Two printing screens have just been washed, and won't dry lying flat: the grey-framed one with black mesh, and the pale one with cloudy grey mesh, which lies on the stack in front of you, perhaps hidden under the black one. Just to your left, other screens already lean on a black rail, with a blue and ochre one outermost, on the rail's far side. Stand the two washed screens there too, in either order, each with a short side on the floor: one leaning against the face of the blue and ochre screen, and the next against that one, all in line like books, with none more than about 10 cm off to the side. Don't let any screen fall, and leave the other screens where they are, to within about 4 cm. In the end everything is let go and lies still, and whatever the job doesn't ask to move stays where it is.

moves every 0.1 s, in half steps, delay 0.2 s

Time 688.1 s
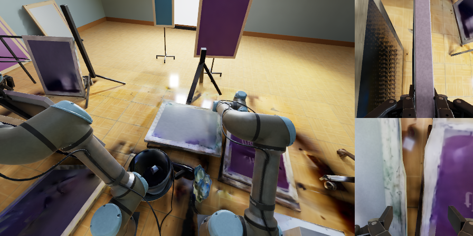C546 R613733451500600501597500477088 L288625406475591532524474594026

R500512500498500501460 L497504492
R500524500498500501460 L495506486
R500532500498500501460 L494510480501500502490
R500534500500500500460 L494502480
R499534498500500500460 L495502479
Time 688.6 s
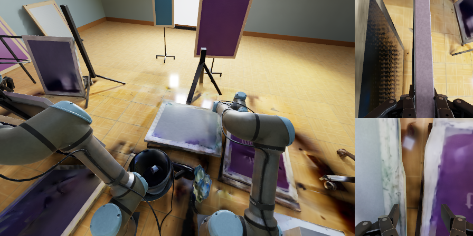C546 R613736451500600500597500477053 L288627404475591532524474594026

R499536498500500500460 L495502479499500503490
R499526498500500500468 L499502484
R499528498500500500484 L496502483
R498528497500500500493 L495502482
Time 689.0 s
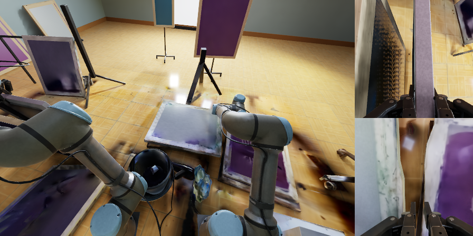C546 R613742452500600500597500477007 L287629401474591532524474593026

R498536497 L495504479501500504490
R498536497 L496502481
R499536498 L495502479
R499534498 L494502477
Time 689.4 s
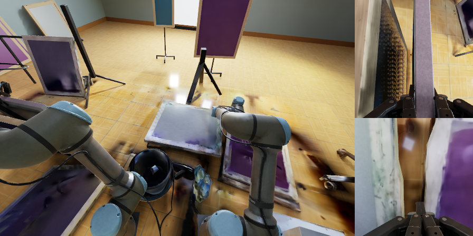C546 R613747451500600501597500477000 L286630398473591532524474593026

R499526498 L496502483
R488518501 L498504490
R478514503 L498506494
R469516504 L501510494
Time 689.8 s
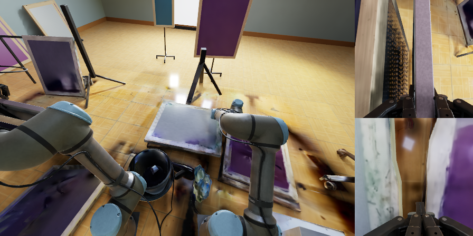C546 R613752452500600501597500477000 L285631395472591532524474593026

R467516506 L499508496
R475512503 L499504496
R475506503 L501502497
R473504504 L502502499
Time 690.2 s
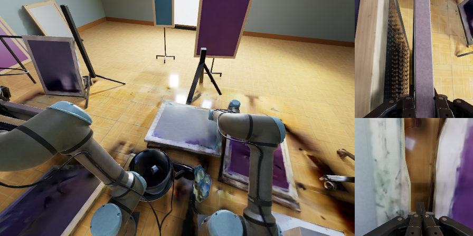C546 R608754453500600501597500477000 L285634395472591532524474593026

R466502507 L502504499
R464500508 L502504499
R463500506 L502506499
R473500504 L502504499
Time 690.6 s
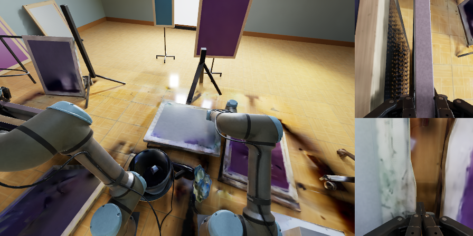C546 R603754454500600501597500476000 L285635395472590532524474593026

R473500504
R475498505
R487492502
R508486497
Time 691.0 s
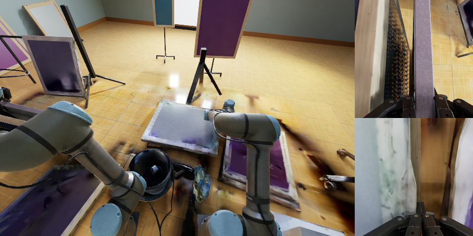C546 R599754455500600500597500476000 L285635395472590533525474593026

R514486495
R518486495
R518482495
R525476495
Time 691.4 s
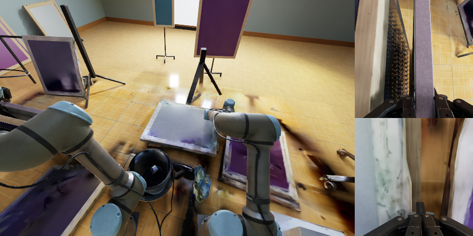C546 R600753454500600500597500477000 L285635395472590533525474593026

R525476495
R525476495
R524478496
R519480496
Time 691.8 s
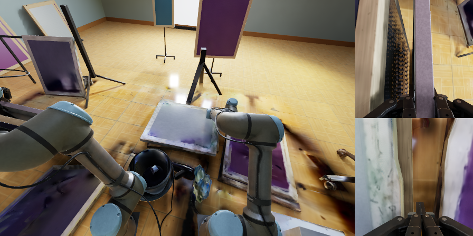C546 R605750453500600500597500477000 L285635395472590533525474593026

R518480497
R518480497
R518482497
R515484497
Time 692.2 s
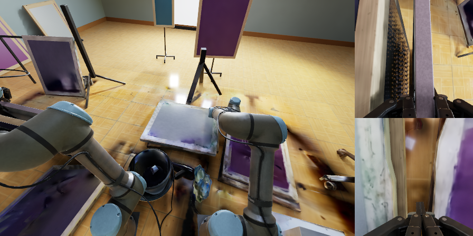C546 R609747452500600500597500477000 L285635395472590533525474593026

R513484498
R512486499
R512486499
R509488499
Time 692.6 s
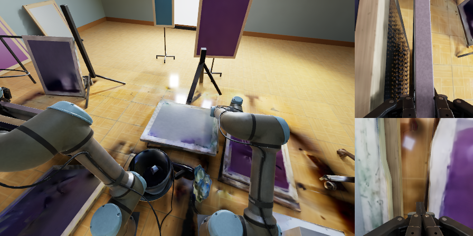C546 R611745452500600500597500477000 L285635395472590533525474593026

R509488499
R507490500
R507488500
R507488500
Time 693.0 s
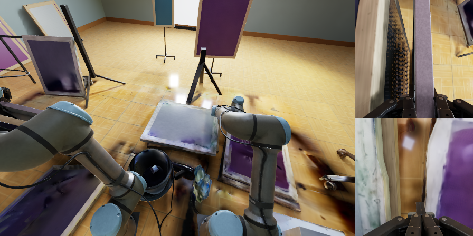C546 R613744451500600500597500477000 L285635395472590533525474593026

R504490499
R504492499
R504492499
R504492499
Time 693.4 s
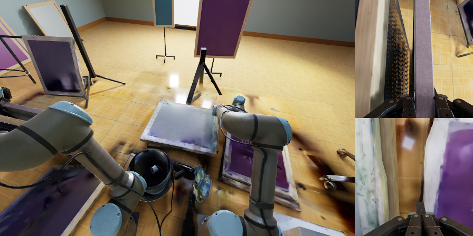C546 R614743451500600500597500477000 L285635395472590533525474593026

R504492499
R506490501
R506490501
R504490499
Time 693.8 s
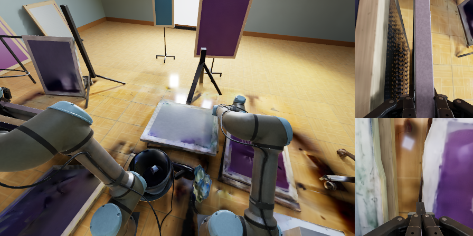C546 R615743451500600500597500477000 L285635395472590533525474593026

R504492499
R504492499
R504494499
R503492501
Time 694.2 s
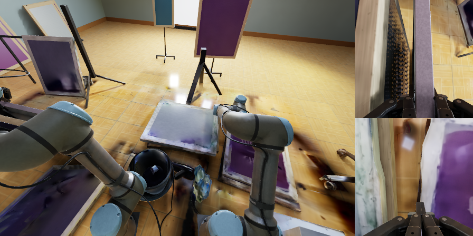C546 R615742450500600500597500477000 L285635395472590533525474593026

R503492501
R500494500
R500496500
R500496500
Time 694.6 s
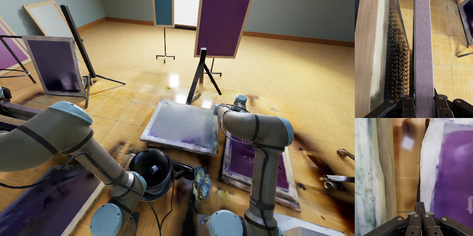C546 R616741450500600500597500477000 L285635395472590533525474593026

hold
hold
hold
hold
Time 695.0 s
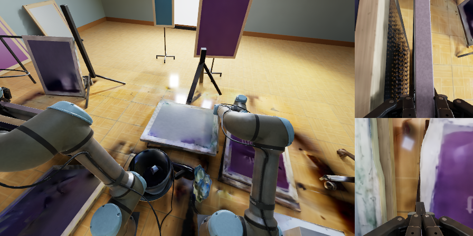C546 R616741450500600500597500477000 L285635395472590533525474593026

L500502500498498501524
L500502500498498501524
L500502500500498500524
L499500498500500500515
hold
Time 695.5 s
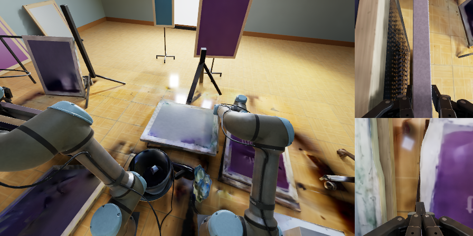C546 R616741450500600500597500477000 L285635395471590532524474594049

hold
hold
hold
hold
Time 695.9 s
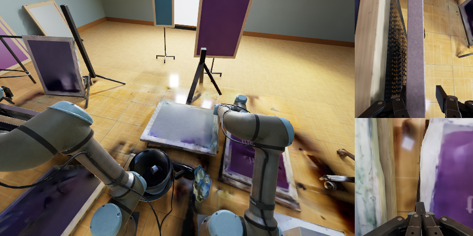C546 R616741450500600500597500477000 L285635395471590532524475594050

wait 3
L499492498
L499484496
L499480491
L496482488
L494484480
L493484476
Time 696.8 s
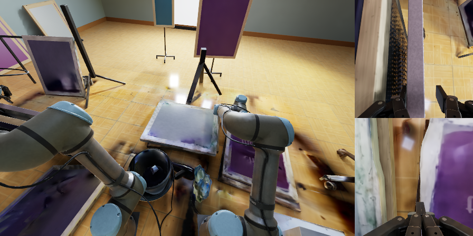C546 R616741450500600500597500477000 L285633394471590532524475594050

L493484473
L495482475
L496478481
L498474487
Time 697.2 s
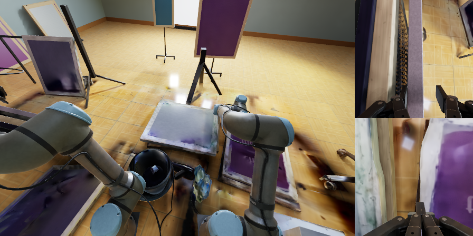C546 R616741450500600500597500477000 L284630389471590532524475594050

L501470497
L501468502
L500468507
L500474507
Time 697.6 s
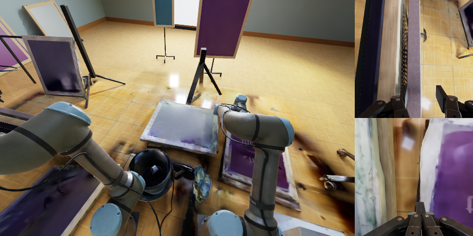C546 R616741450500600500597500477000 L284624388471590532524475594050

L499478506
L500478507
L502478510
L502476513
